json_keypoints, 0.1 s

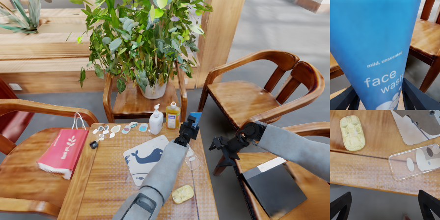R 519 -172 135, -11 60 -79, 98 18 1, 83. L 769 -111 67, 85 -46 -26, -47 -88 1, 49. Base. Camera 159 59 829, 69 0 -72, 0 -100 0
{"right": {"points": [532.3, -243.9, 229.8, 468.6, -180.9, 134.7, 570.3, -162.2, 135.2]}, "left": {"points": [667.0, -56.8, 98.1, 752.9, -141.7, 66.8, 785.2, -81.3, 66.5]}, "base": [0.0, 0.0, 0.000]}

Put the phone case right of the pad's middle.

{"right": {"points": [532.5, -243.9, 230.2, 468.1, -181.1, 135.0, 571.4, -162.1, 135.6]}, "left": {"points": [666.7, -56.7, 96.3, 760.0, -126.9, 64.1, 776.5, -96.5, 63.9]}}
